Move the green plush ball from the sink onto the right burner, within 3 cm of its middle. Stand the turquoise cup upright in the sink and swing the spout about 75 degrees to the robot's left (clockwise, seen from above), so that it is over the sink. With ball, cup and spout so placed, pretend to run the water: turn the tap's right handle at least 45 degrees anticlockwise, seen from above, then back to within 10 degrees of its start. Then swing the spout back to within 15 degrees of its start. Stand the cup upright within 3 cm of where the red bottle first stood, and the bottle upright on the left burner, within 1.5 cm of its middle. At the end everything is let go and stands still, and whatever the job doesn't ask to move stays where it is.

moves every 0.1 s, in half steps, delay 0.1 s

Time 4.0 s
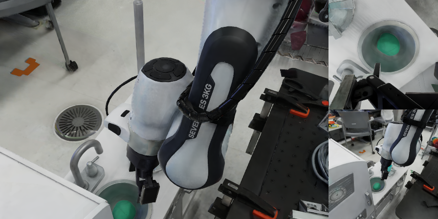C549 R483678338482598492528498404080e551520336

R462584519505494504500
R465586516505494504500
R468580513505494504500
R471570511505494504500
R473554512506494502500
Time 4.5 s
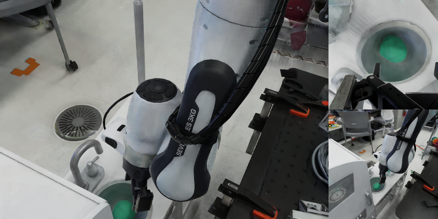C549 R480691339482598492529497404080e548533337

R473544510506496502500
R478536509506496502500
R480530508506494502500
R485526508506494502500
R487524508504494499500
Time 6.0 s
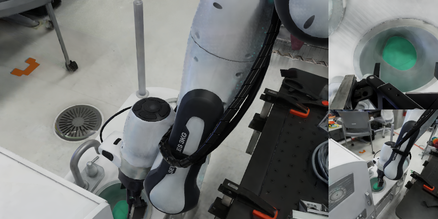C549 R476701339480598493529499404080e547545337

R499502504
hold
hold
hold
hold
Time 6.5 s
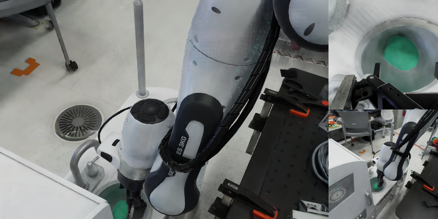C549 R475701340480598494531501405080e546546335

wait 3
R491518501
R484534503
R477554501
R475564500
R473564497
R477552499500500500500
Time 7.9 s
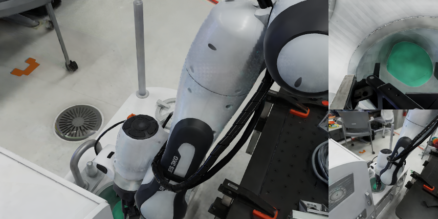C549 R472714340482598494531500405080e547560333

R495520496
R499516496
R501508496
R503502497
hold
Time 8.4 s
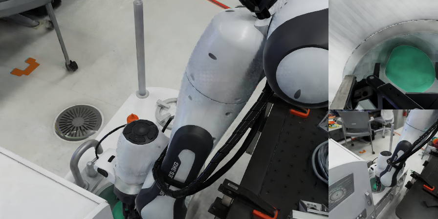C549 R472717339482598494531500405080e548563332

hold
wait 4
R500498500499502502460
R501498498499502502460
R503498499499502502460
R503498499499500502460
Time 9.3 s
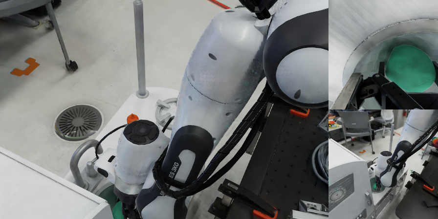C549 R472717339481598494531500405058e548563332

R503500499500500500460
R503500499498500499460
R500498500498500499460
R500498500498500499460
hold
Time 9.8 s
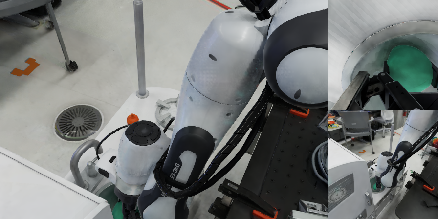C549 R472717339481598494531500405055e548563333

hold
hold
hold
hold
hold
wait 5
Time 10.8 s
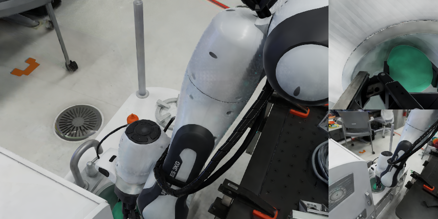C549 R472717339481598493531499405055e548562333

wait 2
R500486500
R500472500
R502446501500502500490
R501422503
R508388513500508500490
R518362523500514500490
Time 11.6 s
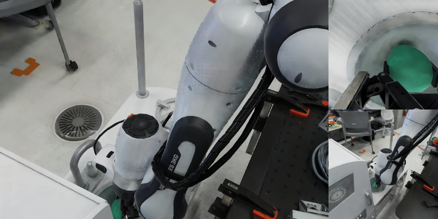C549 R471709340481598493531500405055e547554335

R532352544500520500490
R545350561500522500490
R560364585500524500490
R568378599500524500490
R567406596500522500490
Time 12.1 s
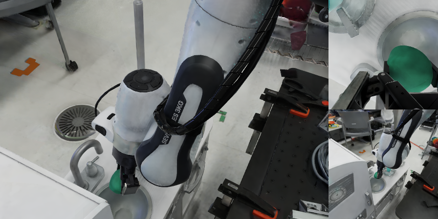C549 R474688350481598495524500403055e549534340

R560428585500518500490
R549444573500514500490
R531462546499508502490
R528470549499506502490
R528472556499506502490
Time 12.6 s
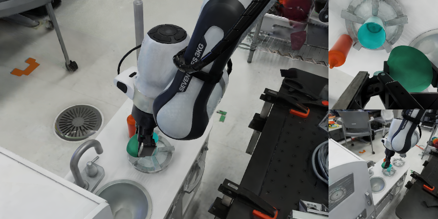C549 R485676367481598497515500401055e557522348

R533470572499508502490
R525474559499506502490
R525476563500506500490
R527478566
R530478575500506500490
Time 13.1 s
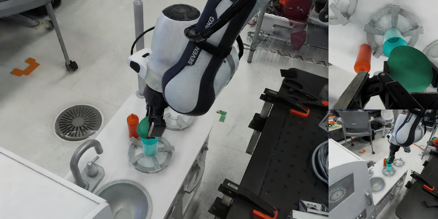C549 R491672380481598498511500401055e564518355

R520482559
R522484566
R521486570501504503490
R523486582501506503490
R515488568
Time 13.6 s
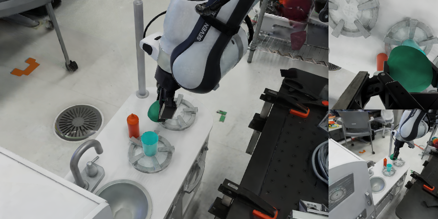C549 R499670393481598498508500400055e570517360

R516490573
R517492575499504502490
R516492579499506502490
R519494589501506503490
R520498593501506503490
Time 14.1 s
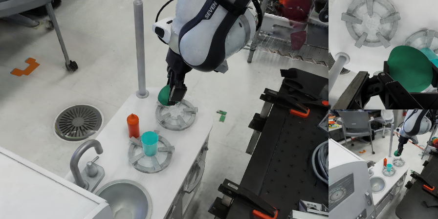C549 R504668404482598498505499400055e575517365

R513526587501508503490
R505552580501508504490
R492556554501506504490
R480578540501506504490
R473592531501506504490
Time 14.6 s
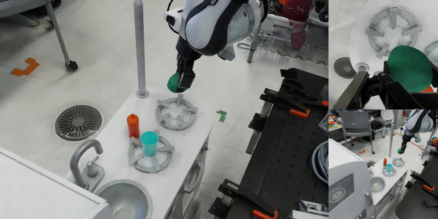C549 R511672417482598499501499400055e579523370

R468602532503506505490
R471588530503506503490
R475584525505506504490
R478576522505504504490
R479568518506504502490
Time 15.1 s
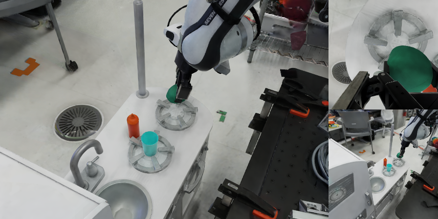C549 R510686418481598497498497400055e578535372

R479558518508504503490
R482552517508504503490
R484546518508504503490
R485540518508504503490
R485538518509502503490
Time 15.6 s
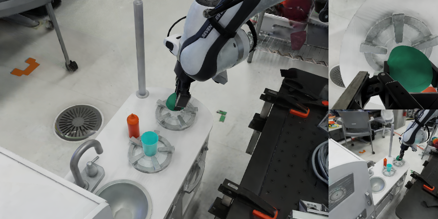C549 R510693417481598496497496400055e578542373

R486534516509502503490
R487532515509502503490
R489530513509502503490
R489524513509502503490
R489518513510502501490
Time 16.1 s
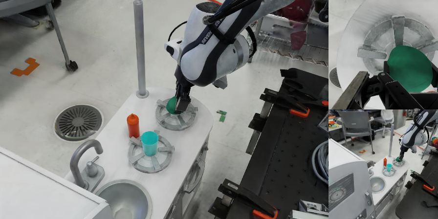C549 R510696417481598497497496400055e577544373

R489516513508502501490
R489514515508502501490
R491514516508502501490
R491514516508502501490
R491514516508502501490
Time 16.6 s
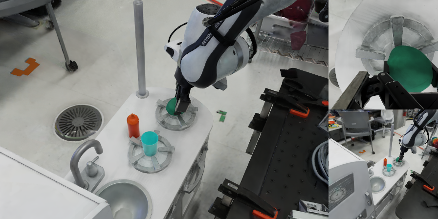C549 R510696417481598497497497400055e577545372

R491512514508502501490
R492510510506502502490
R496508507
R499504504
hold
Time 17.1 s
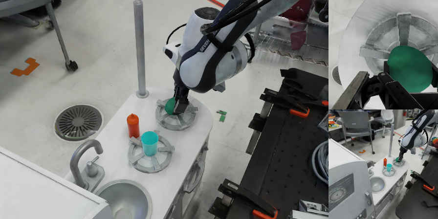C549 R508698418480598501498500400055e576547372

hold
hold
R501498503500502500532
R501498503500502500532
R501498503500502500532
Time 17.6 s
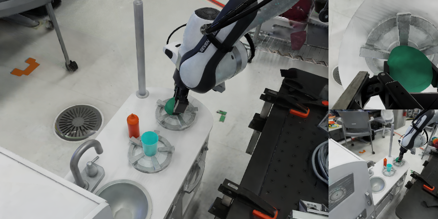C549 R508698418480598501497500400058e576547372

R500498500500500500525
R501488498498500499516
R499478496498500499507
R497450491
R496426482
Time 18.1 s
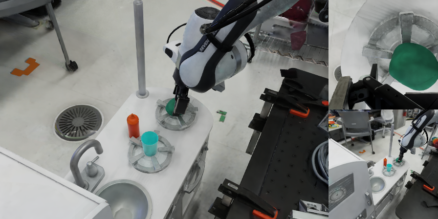C549 R508697419480598501496501400087e575546371

R488416454498500499491
R484416427496500499491
R486428411496498499494
R487442401
R488454397
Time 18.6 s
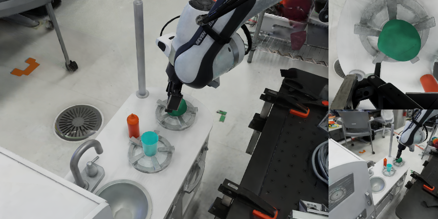C549 R501687412478598502496501400078e572537368

R491460400
R489466399
R488468403
R494470416
R497474427
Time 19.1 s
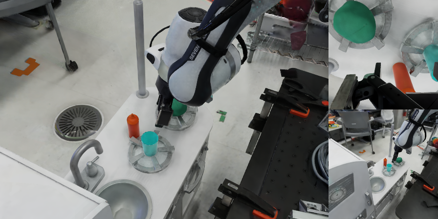C549 R495684395478598501496500400078e566532362

R502476437
R505478447
R508478456
R508478463
R509480467
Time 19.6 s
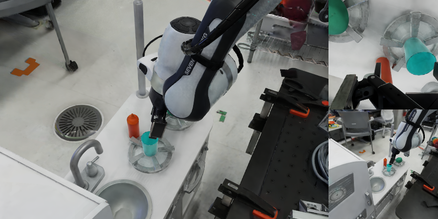C549 R492684387478598501496501400078e561530357

R510480470
R510480470
R511482472
R511482472
R511482472
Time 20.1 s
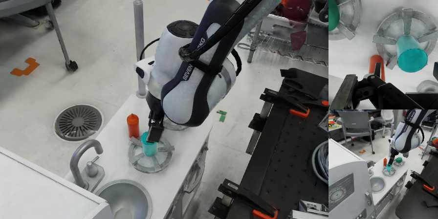C549 R490683384478598501496501400078e560529355

R514482477
R515482480
R516482484
R517482487
R517482487
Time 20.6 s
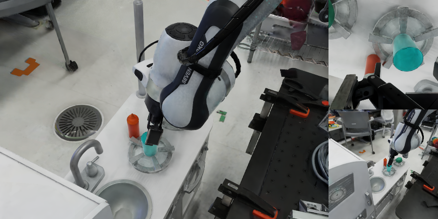C549 R490683382478598501496501400078e559529354

R517482487
R515482488
R511486491
R508492494
R503498497
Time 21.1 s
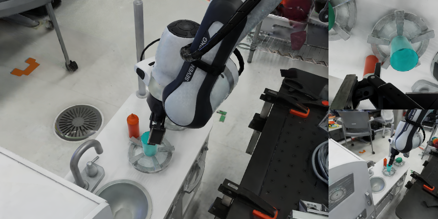C549 R492681381479598501497500400078e560526354

hold
R497504501
R497504501
R497504501
R497504501
R497504501
R497504501
R497504501
R497504501
R497504501
R497504501
R497504501
R497504501
R497504501
R497504501
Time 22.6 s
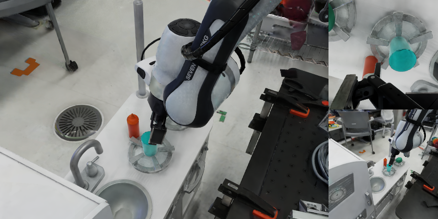C549 R492681380480598501497500400078e560525354

hold
hold
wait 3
R497512501
R492528504
R487544506
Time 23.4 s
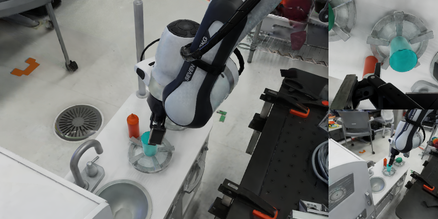C549 R492682381480598501497500400078e559528354

R483554507
R483556507
R485548508
R487540506
R490532505
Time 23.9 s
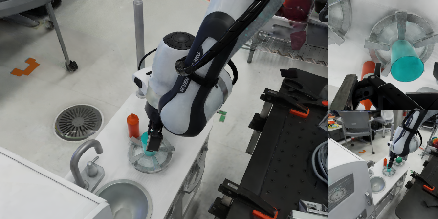C549 R490690381480598500496500400078e558535354

R492526506
R494522504
R495518503
R497514501
R501512498
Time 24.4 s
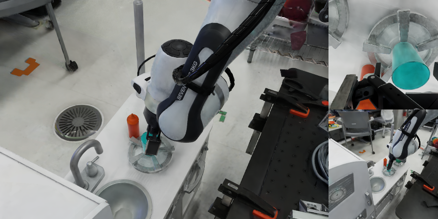C549 R489694381480598500496500400078e557539354

R503506499
R504502499
hold
hold
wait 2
R502498501500500500460
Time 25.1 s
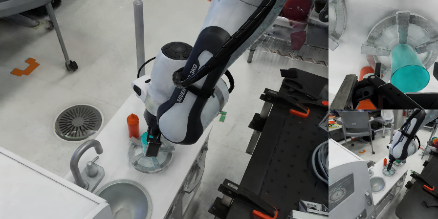C549 R489695381480598500497500400078e557540354

R502498501500500500460
R502498501500500500460
R503498499500500500460
R503498499500500500460
R503498499500500500460
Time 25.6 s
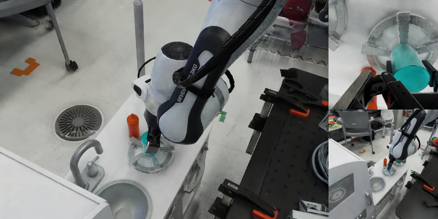C549 R489695381480598500496500400048e557540354

R503498499500500500460
R503498499500500500460
hold
hold
hold
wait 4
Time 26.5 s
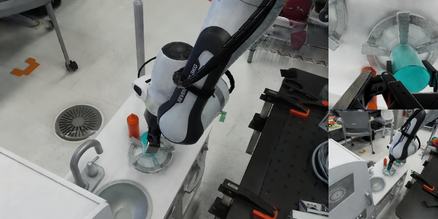C549 R489695381480598500496500400047e557539354

hold
R500488500
R500476500
R497464501
R497452501
R494456492500496500490
R492464480500492500490
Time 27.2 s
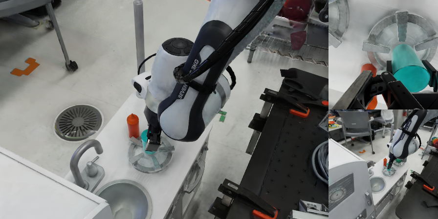C549 R489691381480598501497500400047e557536353

R480476451500488500490
R470484427498484499490
R465490427498486499490
R461492420500488500490
R460492419499490502490
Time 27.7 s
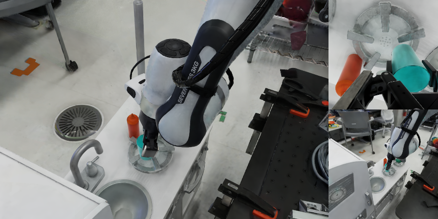C549 R486688370481598499505500400047e555533349

R458492416499492502490
R457496414499490502490
R455502413500488500490
R455506415502486501490
R454524423502484501490
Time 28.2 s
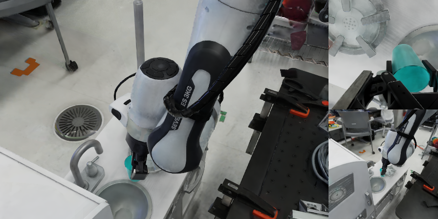C549 R480688355481598497512499401047e550533342

R453544434502484501490
R450560441502484501490
R451584458502482501490
R454594472502482501490
R458596486502484501490
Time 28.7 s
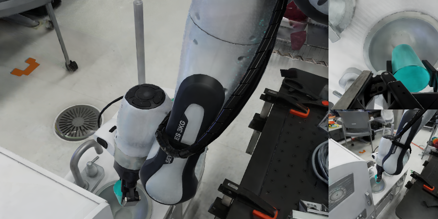C549 R474695340481598495523499403047e546539334

R468588496501486503490
R473576499499486502490
R477564501499488502490
R478546501499490502490
R480540502499492502490
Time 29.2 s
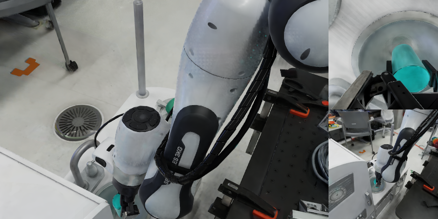C549 R473707339481598495528500404047e546551333

R481534500497494501490
R484534499
R485534499
R488532498
R491528497
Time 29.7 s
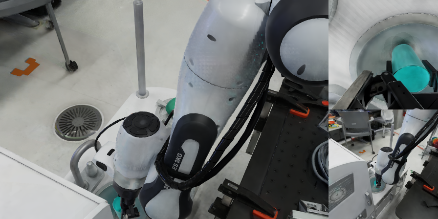C549 R472710339481598495529501404047e546555333

R491522497
R491514497
R488512498
R486510497
R486510497
R486510497
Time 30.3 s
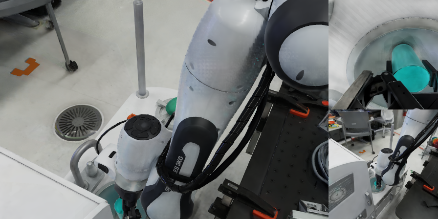C549 R473711339482598495529500404047e546557333

R488510498
R494510500
R497506501
R499504502
hold
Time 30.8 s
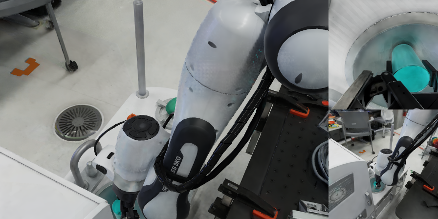C549 R472713339481598493531500405047e547559333

hold
hold
hold
hold
hold
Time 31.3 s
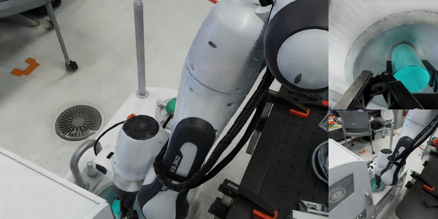C549 R471713339481598493531499405047e547559334

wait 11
R502496501501500498531
R500496500503500499531
R500496500503500499531
R500496500502500501524
R501484503500500500515
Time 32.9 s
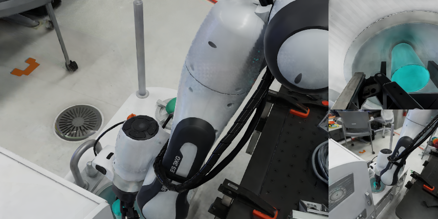C549 R471713338481598493531499405072e547558334

R503472505500502500506
R503436511
R503402516
R509378543500490500460
R518364567497476501460
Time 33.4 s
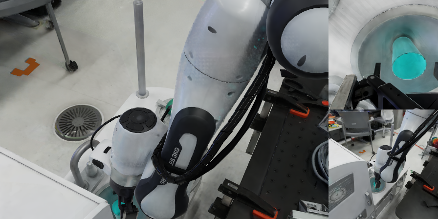C549 R470703340481598494532501405075e548549337

R530370594497464501460
R536378607493458502460
R523392613492454504460
R505404611492450504460
R477428595492452506462
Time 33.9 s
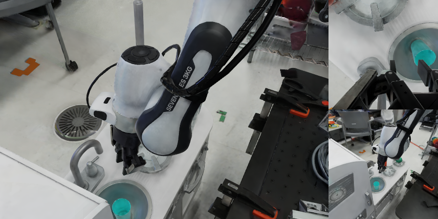C549 R475682361484598489554500416028e556533351

R452450581494458506471
R437470563495466509481
R419490559495468509490
R408506560495470509500
R408516560494474511500
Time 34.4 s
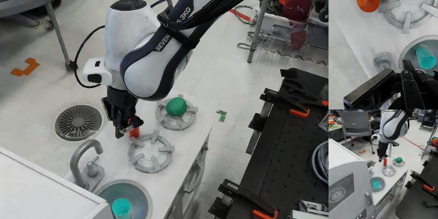C549 R469672373488598483573497432000e562534358

R396522552494476511500
R389526543496478511500
R403526531497484509500
R409528501499492510500
R417526477499498510500
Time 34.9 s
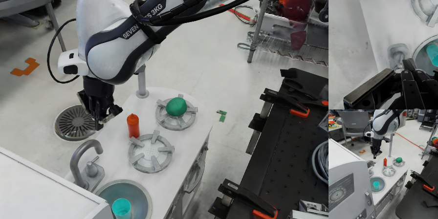C549 R456672377490597480581497442000e559545356

R450524460497500508500
R482518454497502508500
R519514462498506506500
R546508471497508508500
R561500468498506506500
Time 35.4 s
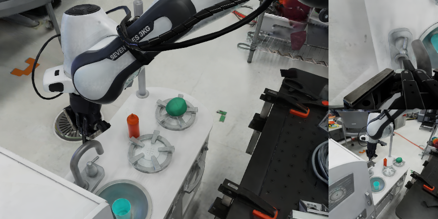C549 R451676366488597479583498444000e556548352

R569492464499506504500
R554486478501506503500
R543484472501506503500
R531484470501506503500
R523488470503504505500
